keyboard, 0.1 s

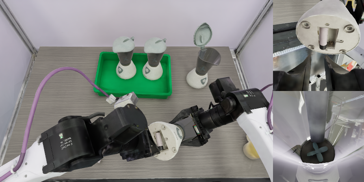R 127 596 192, -71 69 -10, 38 26 -89, 62. L 44 525 126, 57 76 30, 78 -62 7, 21. Camera 850, 0 86 50, 100 -1 0

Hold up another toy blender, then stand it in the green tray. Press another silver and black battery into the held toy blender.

R> f1 x40 L> d2 f2 w1 l1 x15
